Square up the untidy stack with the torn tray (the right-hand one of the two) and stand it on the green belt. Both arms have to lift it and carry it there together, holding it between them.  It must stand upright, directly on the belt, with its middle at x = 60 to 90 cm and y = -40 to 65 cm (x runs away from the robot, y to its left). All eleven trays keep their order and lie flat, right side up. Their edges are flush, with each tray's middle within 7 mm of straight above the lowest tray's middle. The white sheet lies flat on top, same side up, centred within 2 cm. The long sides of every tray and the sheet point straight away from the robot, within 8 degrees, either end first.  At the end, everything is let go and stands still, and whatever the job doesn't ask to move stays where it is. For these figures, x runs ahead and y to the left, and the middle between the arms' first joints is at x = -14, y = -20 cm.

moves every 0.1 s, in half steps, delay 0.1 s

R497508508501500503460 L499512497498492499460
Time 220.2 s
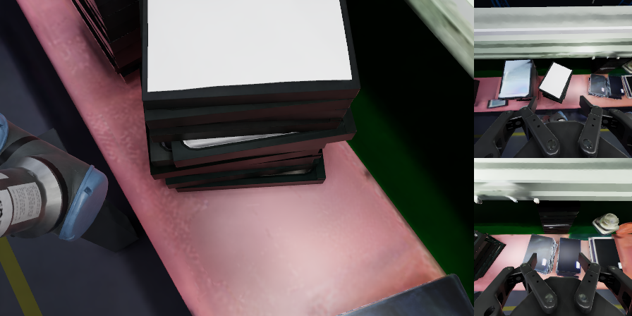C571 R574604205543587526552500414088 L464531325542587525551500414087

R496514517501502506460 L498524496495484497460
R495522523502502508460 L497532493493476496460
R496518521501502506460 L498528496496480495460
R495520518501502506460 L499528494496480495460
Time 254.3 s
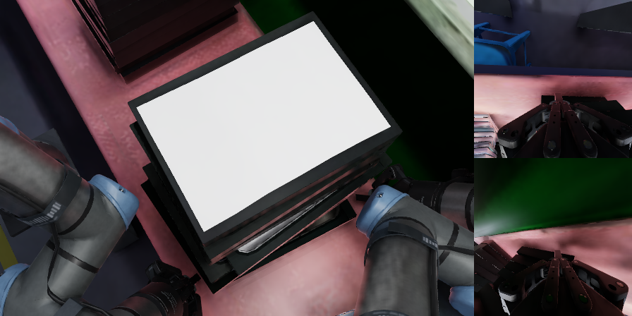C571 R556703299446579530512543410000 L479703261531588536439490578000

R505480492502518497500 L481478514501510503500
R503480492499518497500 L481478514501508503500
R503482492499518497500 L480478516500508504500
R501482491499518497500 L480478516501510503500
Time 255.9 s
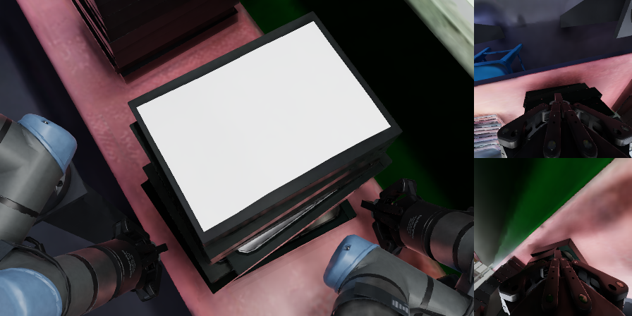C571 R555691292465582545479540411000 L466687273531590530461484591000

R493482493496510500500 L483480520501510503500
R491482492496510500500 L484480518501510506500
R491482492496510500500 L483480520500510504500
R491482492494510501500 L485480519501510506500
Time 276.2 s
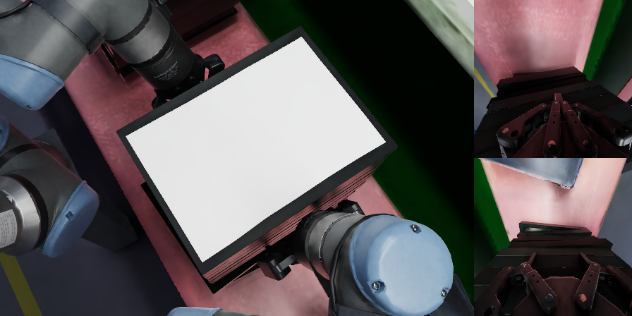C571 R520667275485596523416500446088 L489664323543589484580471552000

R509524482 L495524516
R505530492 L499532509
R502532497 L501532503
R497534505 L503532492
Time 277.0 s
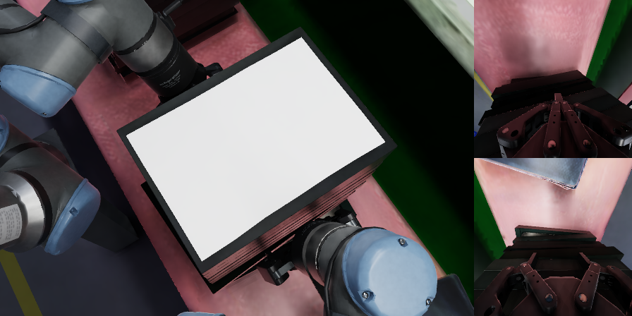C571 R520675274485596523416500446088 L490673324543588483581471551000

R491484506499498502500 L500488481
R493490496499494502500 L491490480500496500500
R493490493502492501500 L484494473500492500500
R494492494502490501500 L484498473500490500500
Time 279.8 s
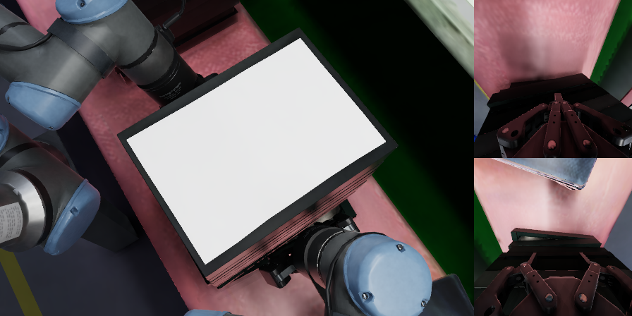C571 R521682273484596523416500445088 L489680324544589484580470552000

R503520495 L497518505
R501518498 L500518500
R499522497 L501522498
R500516500 L501514498
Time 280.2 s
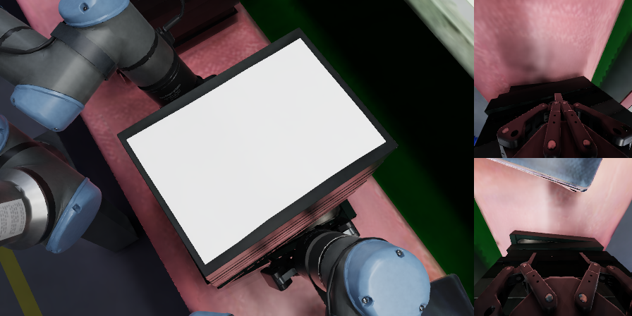C571 R522685273484596523416500445088 L489683325544589484580470552000

R498516499 L499510497
R499514502 L500508496
R497516501 L502508494
R496514502 L500508496
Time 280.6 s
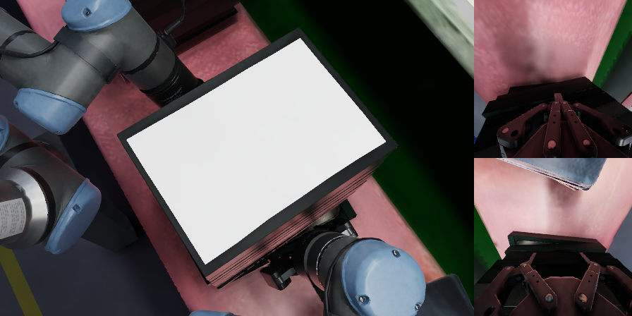C571 R522687273484596523416500445088 L489685324544589484580470552000

R497514501 L502508497
R497512501 L499508497
R498512499 L500506496
R497510501 L499506497
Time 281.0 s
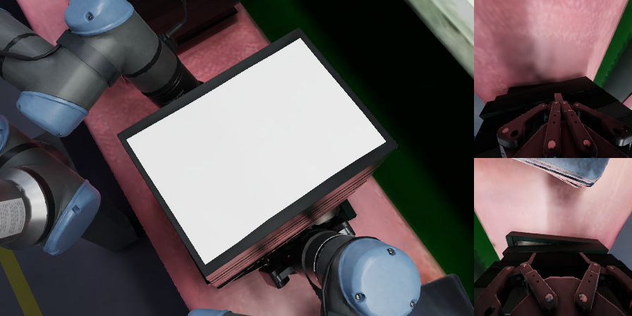C571 R521689274484596523416500445088 L489686324544588484580470552000

R500508500 L501504498
R499504502 L501504498
R499502502 L500502496
R498500503 L500500496
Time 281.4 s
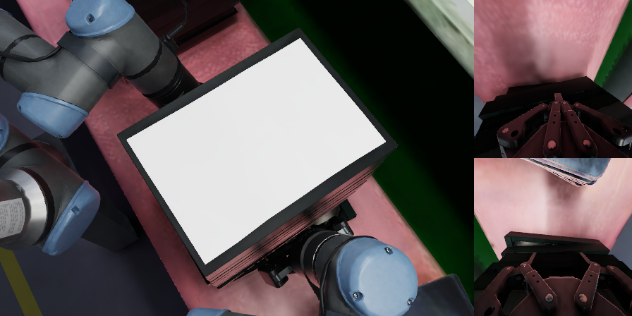C571 R521690274484596523416500445088 L489686323544588484580470552000

R496498502 L500500496
R496496502
R499496502 L502500497
R498496503
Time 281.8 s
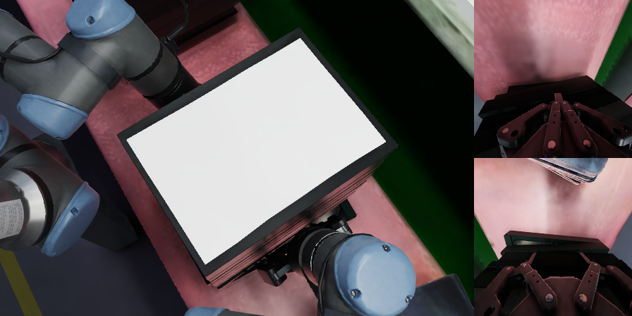C571 R520690275484596523416499445088 L490686323544589484580470553000

R498496503 L502500497
R498496503 L502500497
R498496503 L502500497
R497496505 L503500495
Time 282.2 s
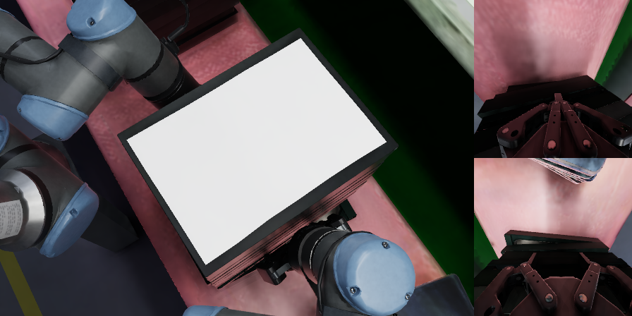C571 R520689275484596523416499445088 L490686322543589484580470553000

R497496505 L502500497
R497496505 L502500497
R497496505 L502500497
R497496505 L500500496
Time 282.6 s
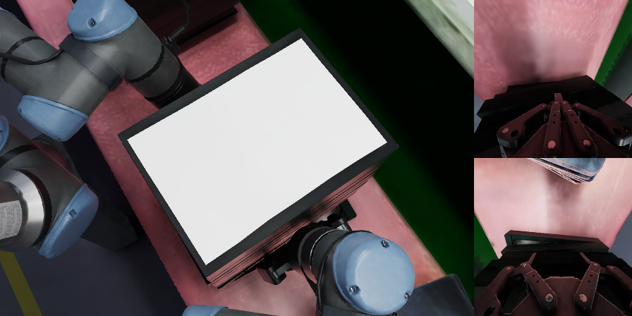C571 R520689275485596522416499445088 L490686322543589484580470553000

R497496505 L500500496
R497496505 L500500496
R497496505 L502500497
R497496505 L502500497
R497496505 L502500497
R497496505 L500500496
R497496505 L500500496
R497496505 L500500496
R497496505 L500500496
R497496505 L500500496
R491492506 L497498498
R485490505500502500500 L494496498498502499500
R480490506 L490496501498504499500
R478494505503504499500 L493496500
R486502503 L496502500
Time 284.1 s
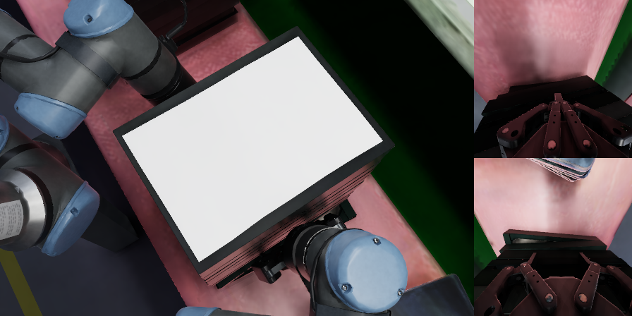C571 R518688275485596522416499446088 L489685323543589484580470552000

R492506502 L498506499
R502508497 L495510504
R506510487 L491510511
R510508485 L491510513499502502500
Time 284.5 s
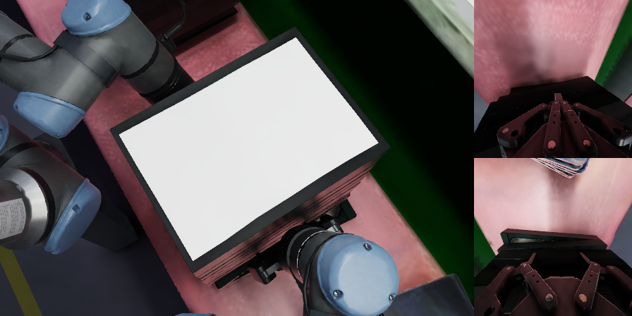C571 R517689275486596524415500447088 L488686324543589483581470551000

R511506483 L495512516
R505512492 L499520509
R502522494 L500526504
R498532503 L502532494
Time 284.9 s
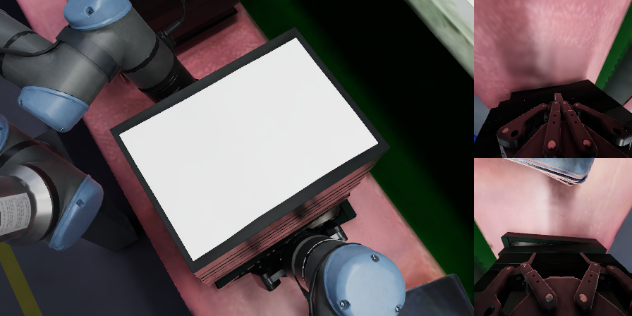C571 R519691273485596524415500447088 L487688326543589483581471550000

R496534507 L504532490
R493526507 L504526490
R492506509 L506508487
R490490512 L508494484
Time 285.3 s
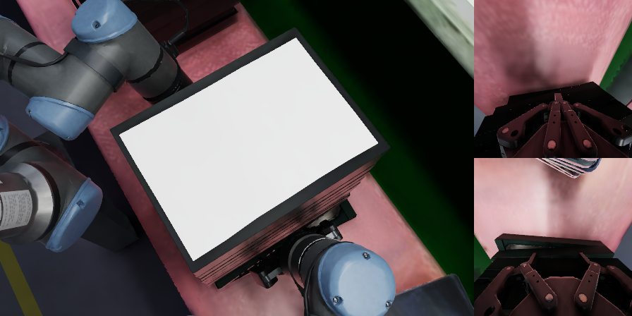C571 R518695274485596524415500447088 L488693325543589483581471551000

R501486510 L510488485
R511488505500496500500 L508490488500496500500
R517490506502492501500 L509492489499494497500
R517492506502490501500 L509498487499492497500
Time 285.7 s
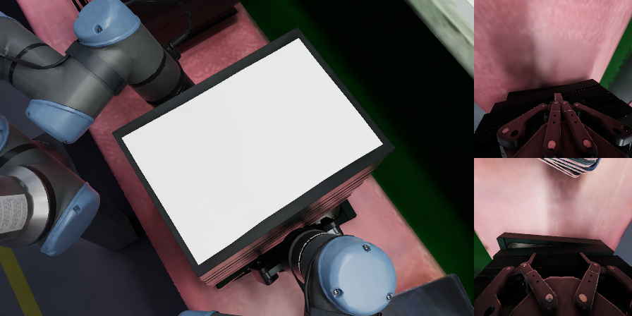C571 R519694275486596523416500446088 L489691323543589484581471552000

R510502504501494503500 L505504492
R504508500 L503508495
R502510497 L495510504
R506510490 L491510511
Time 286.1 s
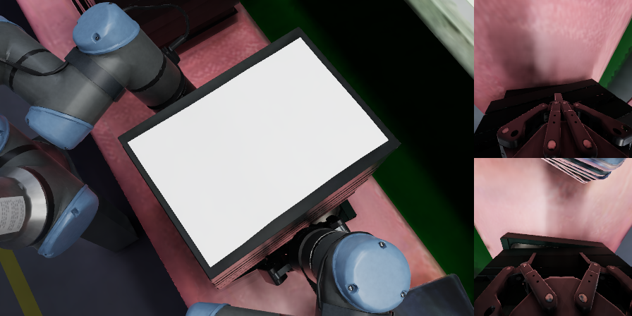C571 R521694275484596522417499444088 L490692322544589485579470554000

R510518485 L489516514
R511526486 L491524513
R507532493 L496530507
R502532497 L499532502
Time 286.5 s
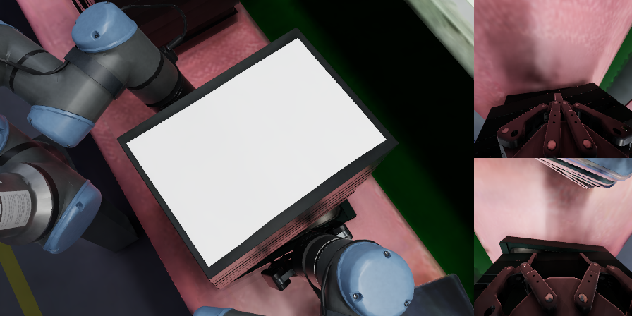C571 R523697273484596523418500443088 L489695324544588484579470554000

R496534502 L503532495
R494532506 L506532490
R492524505 L504522490
R493504507 L505506489
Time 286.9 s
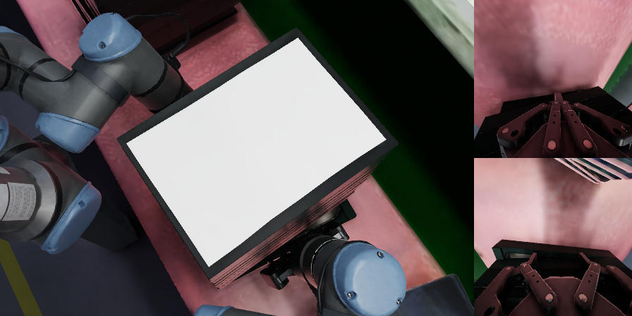C571 R522702274484596523418500443088 L489700324544588484579470554000

R491488511 L507490485
R495484504500506500500 L517488487499504502500
R500488493500510500500 L523490493500510500500
R500490488503514499500 L530496493498514499500
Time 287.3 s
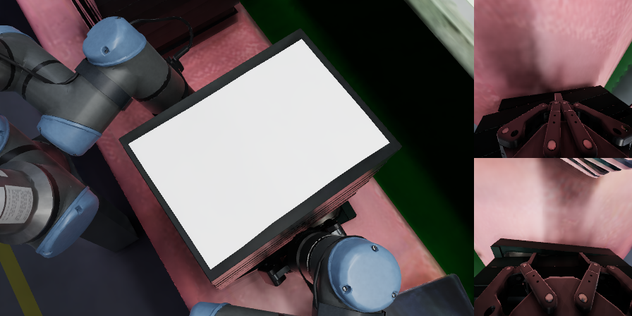C571 R521702275485596522416499445088 L491699322543589484580471553000

R500494488503514499500 L529498492498516499500
R500496488503514499500 L530498493498516499500
R502498489502514501500 L529500492500516500500
R500498493502508501500 L520500491500510500500
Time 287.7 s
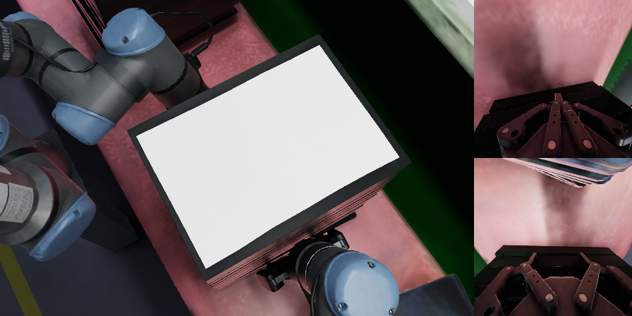C571 R522701272487596524412500453088 L496699322542589480584470545000

R499502497 L509504494
R499506502 L499508497
R502508497 L497510505
R505510489 L494508510
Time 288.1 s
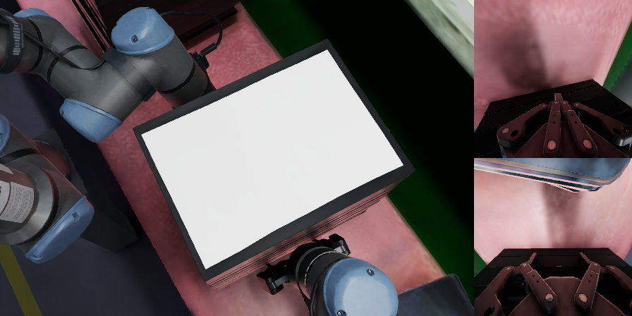C571 R522702271488596525411500455088 L498700322541589479586470542000

R506506487 L494506510
R506502487500500496460 L493510507501498503500
R508496488503500492460 L497512505
R508494488502500489460 L496514507503498502500
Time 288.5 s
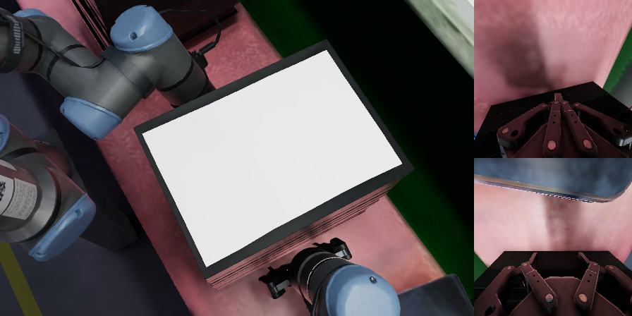C571 R523702269489596525411501455078 L497701323541589479586471543000

R505496492503500492460 L497510505
R500502496503500492460 L496512502505498503500
R499510497504500490460 L499512502505498503500
R499512497503500488471 L498512499505498503500
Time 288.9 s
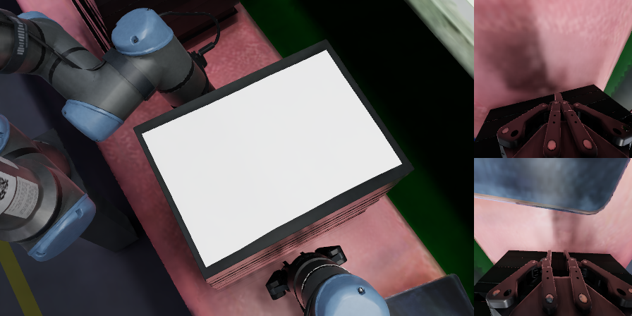C571 R524702268494596527411507455022 L497702324540590482585471543000

R501512498503500488486 L498510499505498503500
R499510497504500490495 L498510499
R499510497503500492500 L498510499505498503500
R499508497502500494500 L498508499
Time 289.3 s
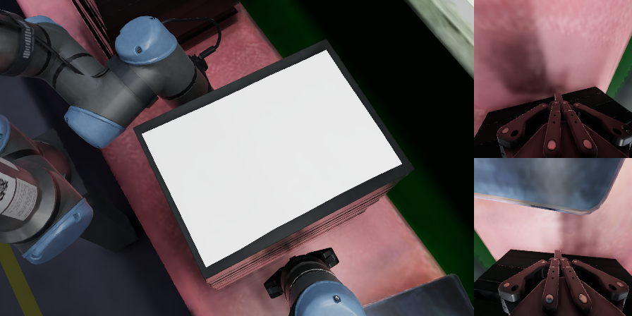C571 R524703268501596530412514456000 L497704324539591485586471543000

R501508498502500494500 L498508496
R500508500502500494500 L499506497502500501500
R498508499502500494500 L499506497
R497508501502500494500 L499506497503498502500
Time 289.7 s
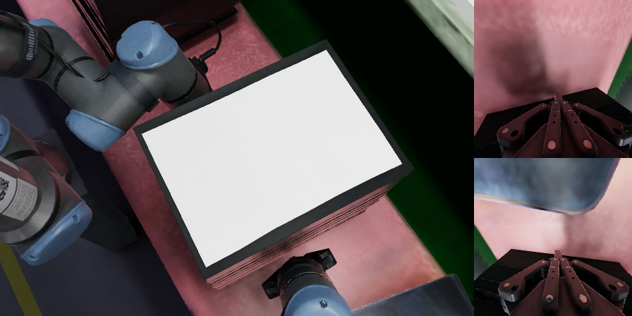C571 R524704268505595531412519456000 L497705324538591486586471543000

R498508499502500494500 L499506497
R500508500502500494500 L500508496503498502500
R500508500502502494500 L499506497
R499508502 L499508497503500502500
